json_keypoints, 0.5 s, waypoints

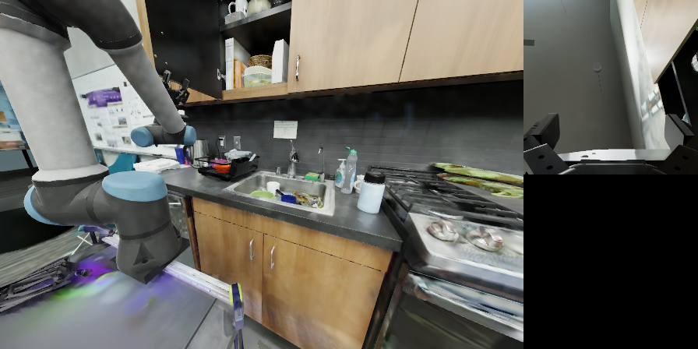R 301 144 515, 4 -53 85, 100 7 0, 85. Camera -223 -415 302, 91 33 -27, 34 -94 2
{"arm": {"points": [296.2, 207.4, 412.9, 248.3, 140.1, 514.5, 352.9, 147.3, 514.5]}}

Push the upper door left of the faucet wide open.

{"arm": {"points": [298.1, 241.2, 412.0, 243.8, 179.8, 514.1, 348.8, 176.8, 514.2]}}
